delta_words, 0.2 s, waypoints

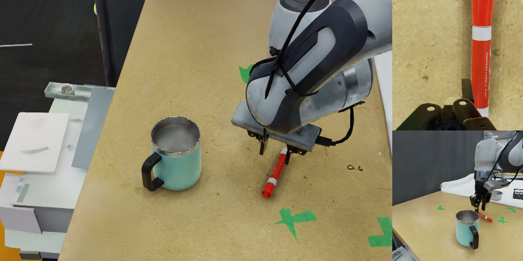R 145 814 698, -2 100 3, -90 -3 43, 45. Camera 860, 0 73 68, 100 0 0

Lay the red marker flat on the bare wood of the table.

R right 5 up 72 near 12 tipnear 2 ccw 1 tipright 1 open 1
